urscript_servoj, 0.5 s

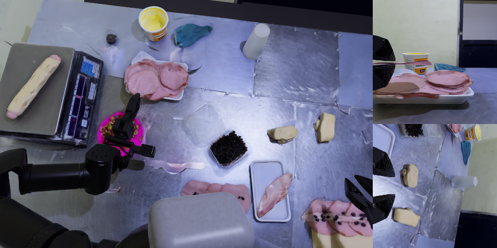R joints 29 -27 -78 -150 -19 74 81, 272 -438 239, 75 34 -57, 40 -91 -1, 27. L joints 119 108 74 -136 1 59 41, 489 248 98, 98 -14 -15, -15 2 -99, 4. Camera 154 20 991, 28 4 -96, 14 -99 0
servoj([0.5057, -0.4799, -1.3635, -2.6205, -0.3377, 1.2877, 1.4131]) # right
rq_move(181) # right
servoj([2.0741, 1.8810, 1.2866, -2.3762, 0.0109, 1.0268, 0.7177]) # left
rq_move(245) # left

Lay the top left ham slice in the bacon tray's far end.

servoj([0.5096, -0.4811, -1.3671, -2.6192, -0.3506, 1.2856, 1.4031]) # right
rq_move(182) # right
servoj([2.0888, 1.8850, 1.2941, -2.3696, 0.0087, 1.0244, 0.7748]) # left
rq_move(255) # left
